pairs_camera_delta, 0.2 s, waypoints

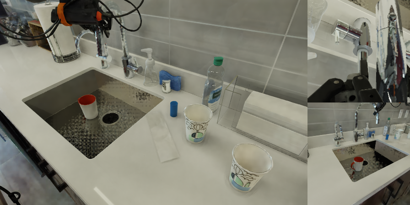R -191 -255 678, 13 35 93, -98 -6 17, 37. Camera 498, -5 -79 -62

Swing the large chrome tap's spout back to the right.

position x=+42 y=+12 z=-8 rotation rx=-1.2 ry=-4.6 rz=-3.1 grip=+1
